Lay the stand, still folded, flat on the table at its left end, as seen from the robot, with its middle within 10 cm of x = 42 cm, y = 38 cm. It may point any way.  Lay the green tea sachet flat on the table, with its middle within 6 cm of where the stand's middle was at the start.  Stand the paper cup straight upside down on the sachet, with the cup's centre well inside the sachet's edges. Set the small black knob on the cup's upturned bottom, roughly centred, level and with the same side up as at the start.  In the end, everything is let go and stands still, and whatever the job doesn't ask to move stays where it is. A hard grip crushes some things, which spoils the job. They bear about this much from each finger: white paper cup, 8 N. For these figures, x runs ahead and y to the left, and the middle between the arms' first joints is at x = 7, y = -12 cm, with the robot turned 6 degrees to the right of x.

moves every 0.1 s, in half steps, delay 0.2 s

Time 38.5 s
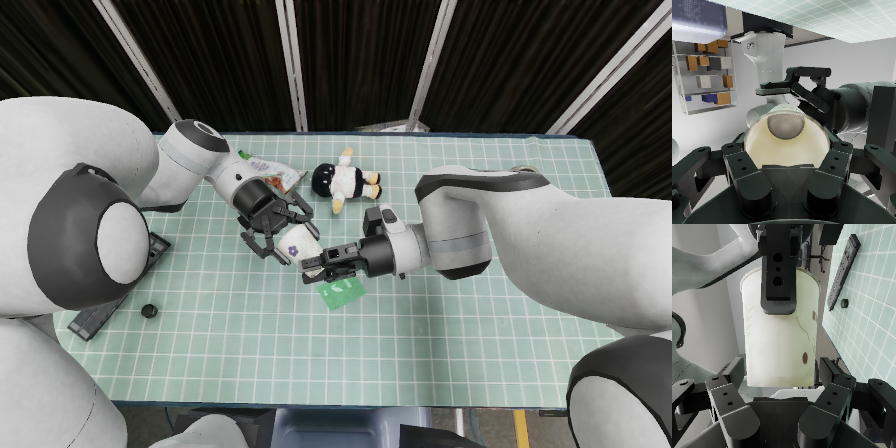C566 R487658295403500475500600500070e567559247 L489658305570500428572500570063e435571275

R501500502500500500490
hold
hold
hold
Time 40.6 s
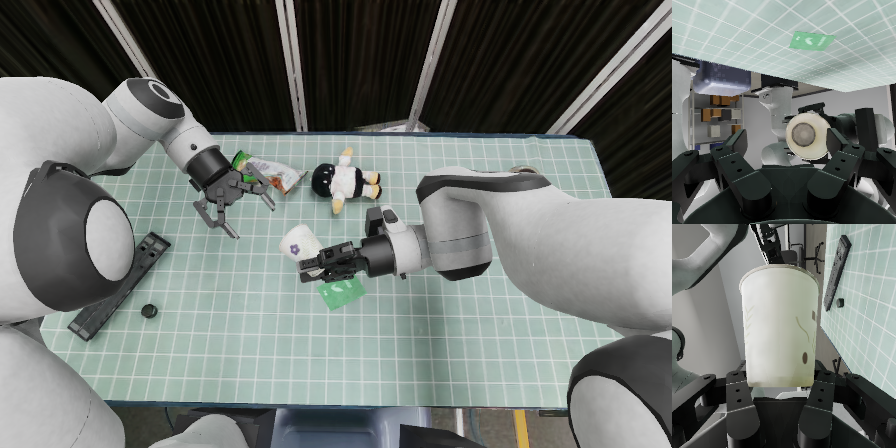C566 R487660296403501478503600492047e567559247 L464662319564534432574497568080e433568272

R513516499464514483500 L427524442528506525500
R514516498462516482500 L422526440532506528500
R514514498465514485500 L431524445528506525500
R514514498464514483500 L427524442531506526500
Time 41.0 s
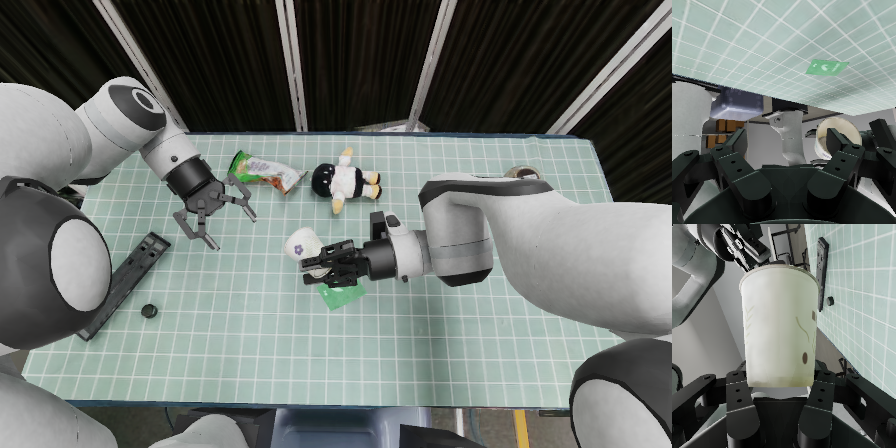C566 R488663297402505483509597476047e567558246 L454667314558551437575496566080e433561263

R514516498462516482500 L424526439532506528500
R514514498465514485500 L432522444528506525500
R514514496464514483500 L429522441528506525500
R514516496462516482500 L425524441531508526500
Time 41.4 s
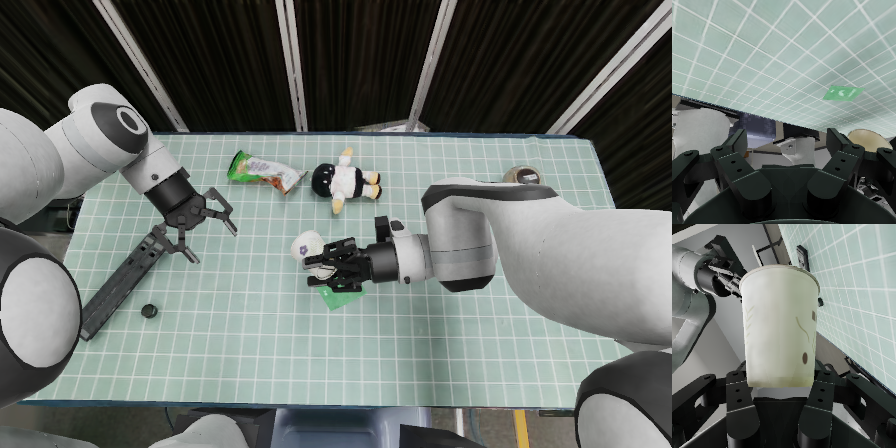C566 R490666297401510488514591460047e567557245 L443671309550567445577495564080e434555253

R512514497465514485500 L431522447528508525500
R511514495464514483500 L425524443530506524500
R511516495462514482500 L421524443532506528500
R509514496465514485500 L429522446528506525500
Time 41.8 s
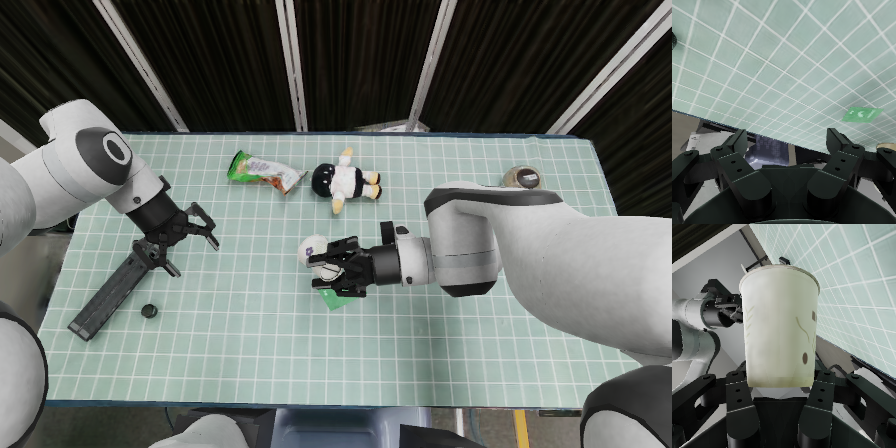C566 R491668298401515492517582445047e567556243 L434675303540579454579495562080e435550242

R509514496464514483500 L425522443528506525500
R509516496462516482500 L423522444531506526500
R507516495465514485500 L430520449528506525500
R507516495464514483500 L429524446531506526500
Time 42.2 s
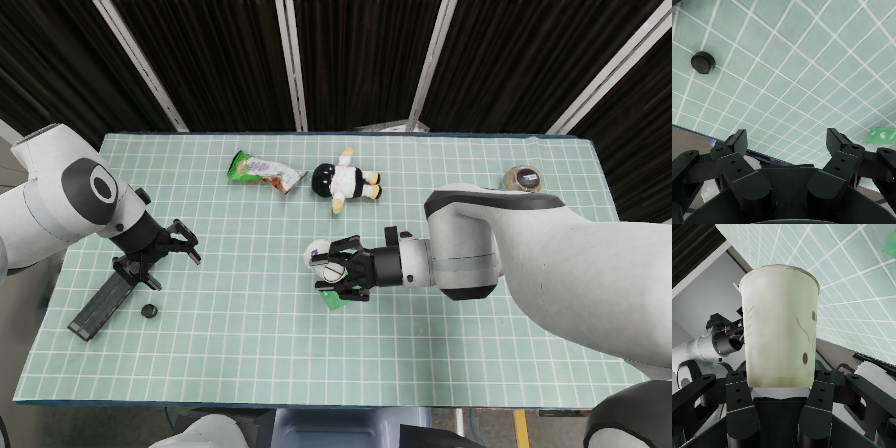C566 R493671298402521495519570431047e566555241 L423679298530589466580496560080e436547231

R508518494462516482500 L424528445532508528500
R508514494465514485500 L436524452528508525500
R507514495465514485500 L439536454525506522500
R507514495465514485500 L439548459525506522500
